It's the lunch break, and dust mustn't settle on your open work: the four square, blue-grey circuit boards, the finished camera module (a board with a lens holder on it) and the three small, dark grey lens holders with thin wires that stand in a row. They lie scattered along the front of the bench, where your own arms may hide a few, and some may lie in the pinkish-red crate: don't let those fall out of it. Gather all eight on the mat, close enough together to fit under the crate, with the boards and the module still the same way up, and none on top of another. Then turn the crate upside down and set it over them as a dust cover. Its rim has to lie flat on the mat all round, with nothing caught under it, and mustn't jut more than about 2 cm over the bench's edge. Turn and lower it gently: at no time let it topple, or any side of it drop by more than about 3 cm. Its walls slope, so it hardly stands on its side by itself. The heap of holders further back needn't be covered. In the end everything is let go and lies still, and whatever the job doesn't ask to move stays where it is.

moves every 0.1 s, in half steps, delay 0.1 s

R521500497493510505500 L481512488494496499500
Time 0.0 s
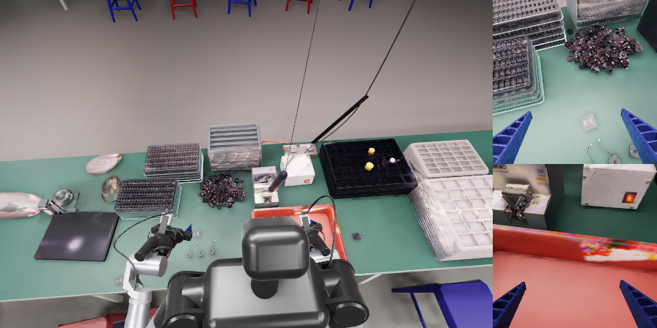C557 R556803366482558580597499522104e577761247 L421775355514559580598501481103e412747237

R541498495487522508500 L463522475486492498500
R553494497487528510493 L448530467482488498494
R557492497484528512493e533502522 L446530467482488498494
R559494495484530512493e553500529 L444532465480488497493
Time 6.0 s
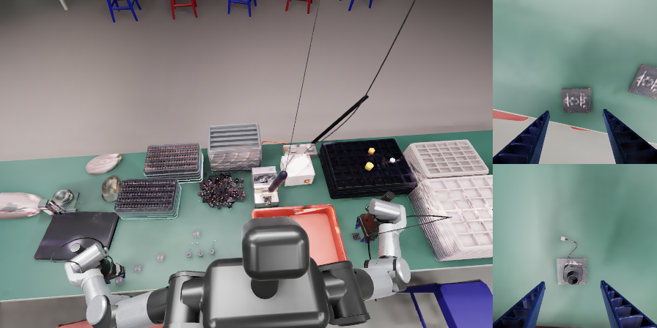C557 R634823355500600500515500401062e616741297 L346824303499600500593501538063e391733266

R500508502 L502508500
R500508502 L502510502
R500510502 L502510502
R498510502 L502512502
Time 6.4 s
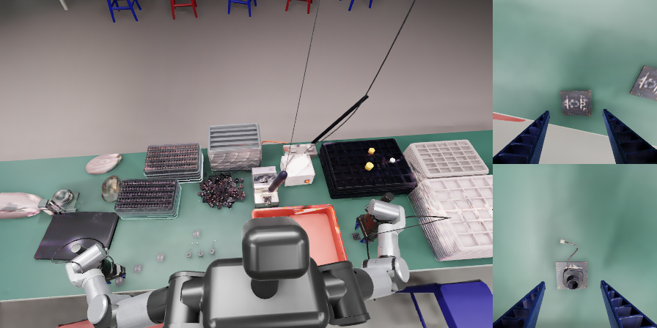C557 R634825355500600500515500401062e615742297 L346825303499600500593501538063e391733267

R498508502 L502510500
R498508502 L502510500
R500510502 L500510500
R500506502 L502508502
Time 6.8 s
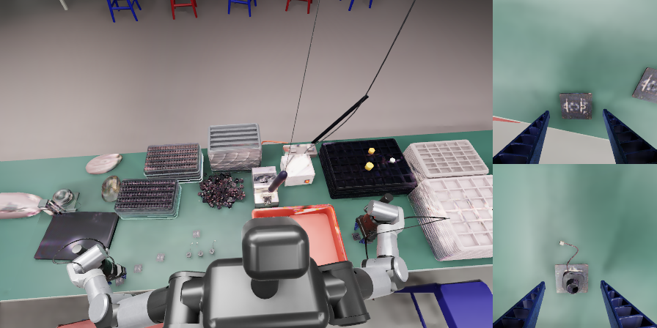C557 R634827355500600500515500401062e615742298 L346827303499600500593501537063e392734267

R498506502 L502510502
R498510502 L502512502
R498508502 L502510500
R500506502 L502508500
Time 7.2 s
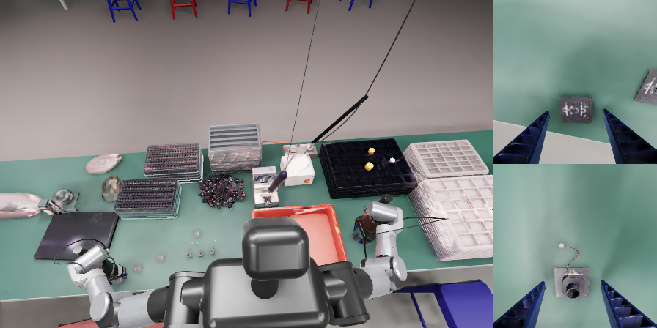C557 R633829355500600500515500401062e614743298 L346828303499600500593501538063e392735268

R500508502 L502510500
R500506500 L502510502
R498506502 L502510502
R500510502 L502512502
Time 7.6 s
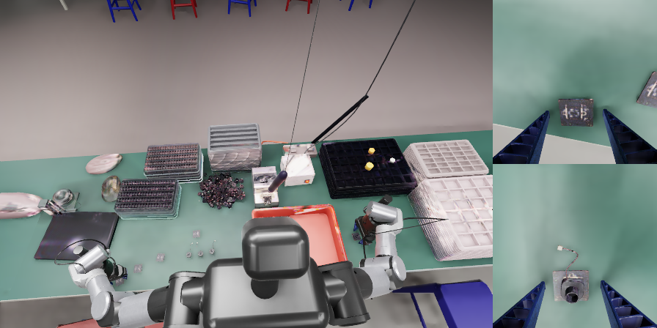C557 R634830355500600500515500401062e614743299 L345830303499600500593501537063e392735269

R500500500 L500500500
R500500500 L500500500
hold
R500500500
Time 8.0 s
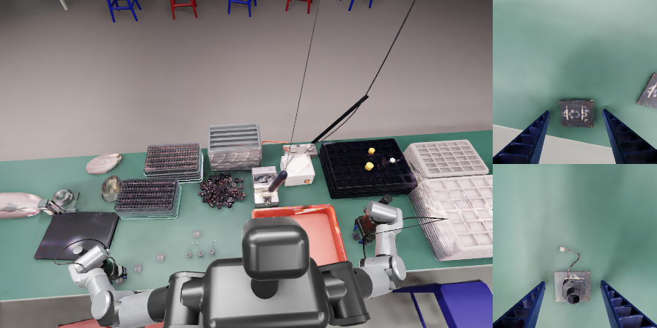C557 R634830356500600501516501401062e614743299 L345830304499600500593501537063e392735270

R500498500
R500496500
R498496500
hold
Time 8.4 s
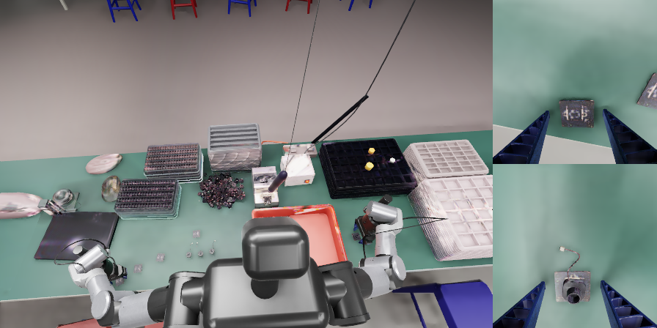C557 R634830356501600501516501401062e614743299 L345830304499600500593501537063e392735270

hold
hold
hold
R500498500500502500460 L502502500500500500460
R498498500500502502460 L504502499500500500460
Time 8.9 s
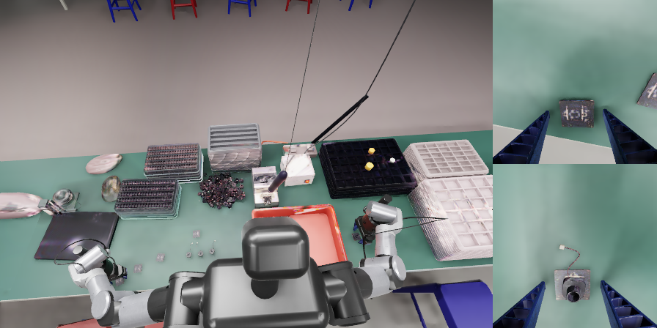C557 R633830356500600500516500401055e614743299 L345830304499600500593500537056e392735269

R498486500500500502471 L504488499500500500471
R500474500500500500482 L502474496500500500483
R502450502500500498482 L500446502500500500483
R500432500500500500482 L498426504500502500483
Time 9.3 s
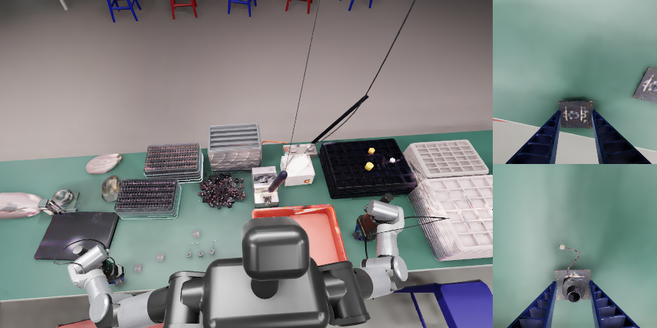C557 R633825355500600500515500401037e615742298 L346826303500600499593500538037e392734267

R501454504 L497452506
R500488502 L498486504
hold
hold
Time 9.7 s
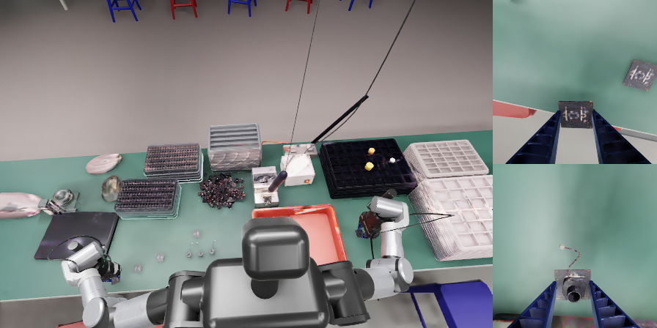C557 R634818356500600501515501401037e617740296 L345819303499600500593501537037e390730264

hold
R480490495500498500490 L510500501
R465480493500494500490 L516500502
R452472496500490500490 L520500505500502500490
R444466495500488500490 L520500505500504500490
R442464495502488500490e517482480 L522500505
